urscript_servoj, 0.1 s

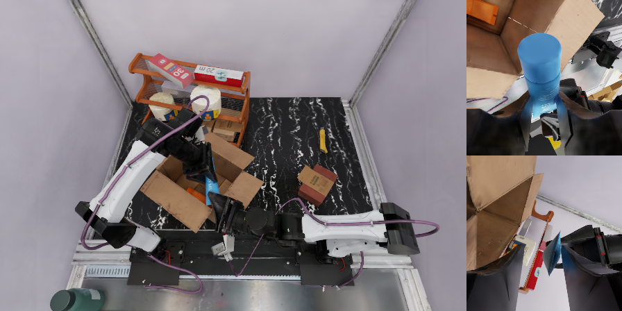R joints 86 68 44 9 18 -102, 113 78 266, 38 89 -25, -18 34 92, 44. L joints -36 85 103 -89 19 -41, 170 93 291, 7 -44 -89, 3 -89 45, 30. Camera -159 2 975, 51 3 -86, 1 -100 -2
servoj([1.4925, 1.1921, 0.7677, 0.1567, 0.3131, -1.7780]) # right
rq_move(129) # right
servoj([-0.6200, 1.4843, 1.7934, -1.5452, 0.3268, -0.7227]) # left
rq_move(170) # left

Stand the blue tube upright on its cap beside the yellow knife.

servoj([1.4798, 1.2176, 0.7916, 0.2040, 0.3025, -1.7867]) # right
rq_move(130) # right
servoj([-0.6200, 1.4843, 1.7924, -1.5452, 0.3268, -0.7227]) # left
rq_move(255) # left
